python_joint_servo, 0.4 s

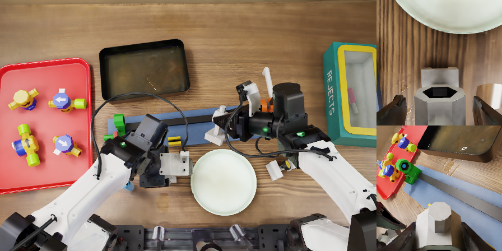R joints 14 79 37 -3 -45 9, 293 -51 147, 32 81 -50, 55 -59 -59, 36. L joints -31 75 39 -43 16 57, 171 93 68, 1 -34 -94, -100 -5 1, 56. Camera 24 35 906, 31 0 -95, -1 -100 0
right.servo_j([0.238, 1.380, 0.652, -0.047, -0.778, 0.161])
right.gripper.move(0.036)
left.servo_j([-0.539, 1.310, 0.682, -0.758, 0.284, 0.988])
left.gripper.move(0.056)

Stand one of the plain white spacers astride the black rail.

right.servo_j([0.324, 1.631, 0.807, 0.136, -0.937, -0.103])
right.gripper.move(0.025)
